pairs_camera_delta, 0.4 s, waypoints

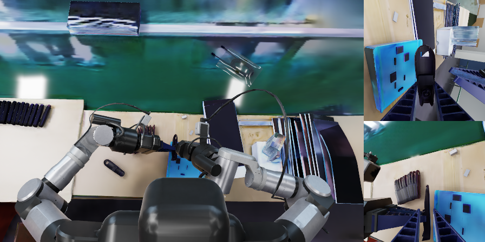R -2 82 1140, -43 -26 86, 86 16 48, 22. L -36 106 1172, 87 16 47, 50 -24 -83, 27. Camera 1268, 0 -30 -95

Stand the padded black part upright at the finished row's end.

R: position x=-11 y=-5 z=+29 rotation rx=-0.5 ry=+0.1 rz=+0.0 grip=+1 | L: position x=+1 y=-2 z=-1 rotation rx=+0.3 ry=+0.2 rz=+0.1 grip=-11
